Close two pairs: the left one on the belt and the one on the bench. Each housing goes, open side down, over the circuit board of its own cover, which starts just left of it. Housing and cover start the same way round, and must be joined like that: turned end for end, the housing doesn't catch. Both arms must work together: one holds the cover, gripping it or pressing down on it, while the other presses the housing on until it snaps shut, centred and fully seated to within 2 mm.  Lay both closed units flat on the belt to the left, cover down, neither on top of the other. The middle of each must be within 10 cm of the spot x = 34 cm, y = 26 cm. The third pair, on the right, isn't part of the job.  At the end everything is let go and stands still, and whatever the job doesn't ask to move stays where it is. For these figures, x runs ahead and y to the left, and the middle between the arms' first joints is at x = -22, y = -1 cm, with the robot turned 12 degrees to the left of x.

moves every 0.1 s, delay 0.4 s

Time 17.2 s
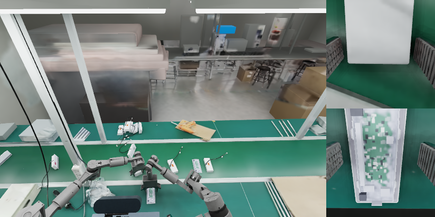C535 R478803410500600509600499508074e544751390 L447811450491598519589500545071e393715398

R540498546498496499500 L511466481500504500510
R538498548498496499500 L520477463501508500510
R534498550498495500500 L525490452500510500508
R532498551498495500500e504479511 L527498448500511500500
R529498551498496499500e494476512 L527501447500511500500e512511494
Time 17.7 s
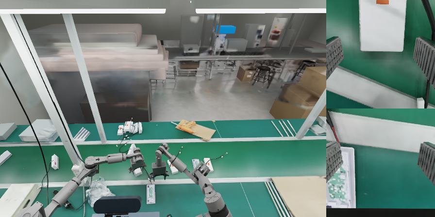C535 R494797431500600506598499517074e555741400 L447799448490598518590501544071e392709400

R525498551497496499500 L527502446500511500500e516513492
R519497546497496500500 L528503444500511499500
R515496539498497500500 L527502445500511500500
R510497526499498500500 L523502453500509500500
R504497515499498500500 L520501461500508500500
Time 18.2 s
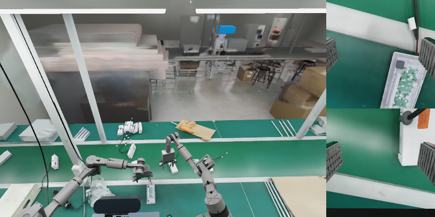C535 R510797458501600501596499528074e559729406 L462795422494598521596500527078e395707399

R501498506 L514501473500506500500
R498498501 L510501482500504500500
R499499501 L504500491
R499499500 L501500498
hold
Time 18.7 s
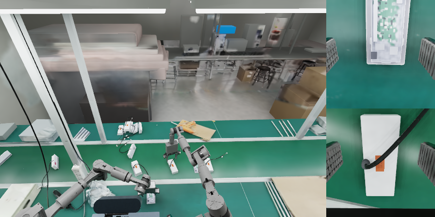C535 R517796474502600499595499532074e550713411 L475797399498598521599500511078e405710395

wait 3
R500505500500500501506 L500505500501499500495
R500510500500501501506 L500510501502499500495
R500518500501501501506 L500520501504500500500
R499525500 L500528501505500501500
R500522499 L499524500
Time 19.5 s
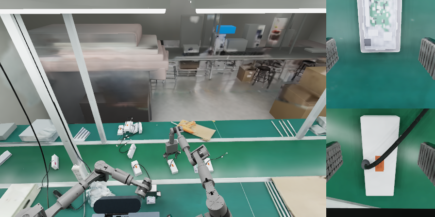C535 R517796475502600499594499533075e549712411 L477797394498598521600500508078e409710393

R500515498 L499517500
R500511499 L500512500
R500509499 L499510500e501498500
R500504500 L500505499e501495501
hold
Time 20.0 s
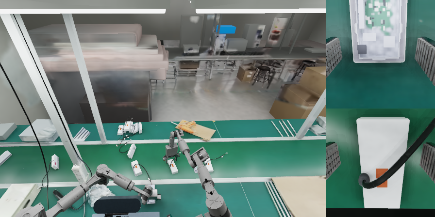C535 R516805475500600500595500532078e549716410 L478807395497596527600500508073e411715390

R500500500500500500462 L500500500500500500479
R500500500500500500462 L500500501500499500479
R500500500500500500470 L499500501500499500485
R500500500500500500490 L499500500499499500492
R500500500500500500491 L500498500500500499491
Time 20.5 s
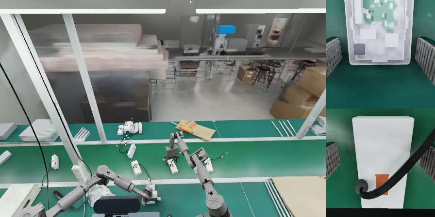C535 R517808475500600499595500532074e548717410 L478810395497596527600500508071e411716390

R500500500500500500491 L500500500500500499491
R500500500500500500491
R500491499 L500496500
R499481499 L500492500
R488482484500502500490 L501492494499500500490
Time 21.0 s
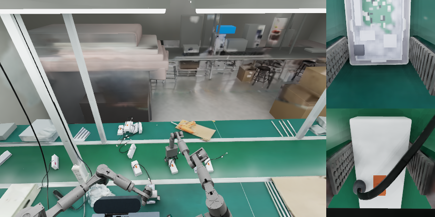C535 R517808475500600499595500532049e548717410 L478809395498596527600500508061e410715390

R475485467500504500490 L501493488498500500490
R468494456501504500490 L501497485497500500490
R464501450500505500490 L501500484496500500490e503495499
R462503448500505500490 L501504489e503495500
R461501448500505500490e484532482 L501506497
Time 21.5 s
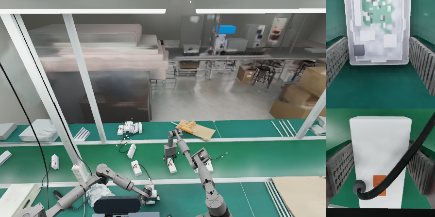C535 R514801472500600500595500530049e551719410 L477808393498597525600500508061e410714391

R461502447500505500490e478531481 L500507499
R459502447500505501490 L500506500
R462501451500504501490 L499503500
R465501453500505500490
R474501465500503500490 Le502492501
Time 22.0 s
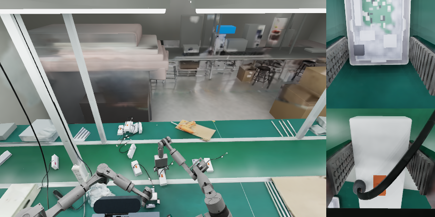C535 R494800442501600500598499518049e550737401 L478808387498598521600500508061e412713390

R482500477500501501490 Le502490501
R492500490
R497501498
R500500500
hold
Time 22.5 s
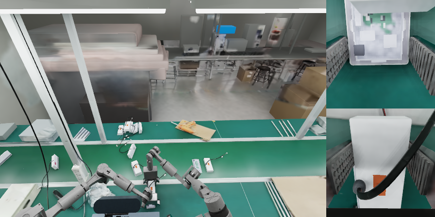C535 R477800418500600500600500510049e539746393 L478810387498598521600500508061e412712390

R500501495
R499502490
R499503483
R499503478
R499507485
R499511494e507502500
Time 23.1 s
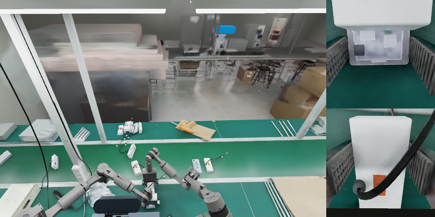C535 R476801415500600500600500509049e538747392 L478810387498598521600500508061e412712390

R501512497e508499503
R502511500
R501509501
R500508500
R500505500
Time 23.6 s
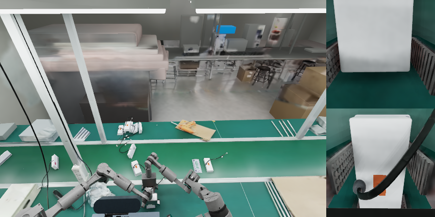C535 R476805408500600500600500509049e539751389 L478810387498598521600500508061e412711390

R500502500
R500499500
R500496500
R500498500e503495505
Re503495504
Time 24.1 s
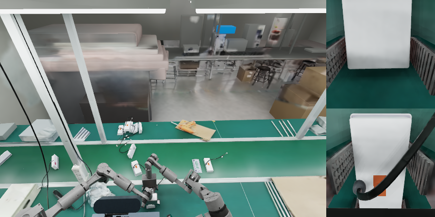C535 R476807408500600500599500510049e541751389 L478810387498598521600500509061e412711390

hold
hold
hold
R500499500501500500526
R500499500501500500526
R500492500500500500521
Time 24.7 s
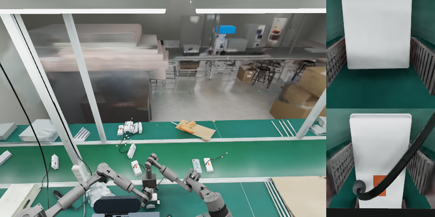C535 R476807408500600500600500510049e541750390 L478810387498598521600500508061e412711390

R500484500500500500506
R508471502
R516460502 Le502492501
R535470506 L500491500e501487502
R553484508e544499508 L500481502
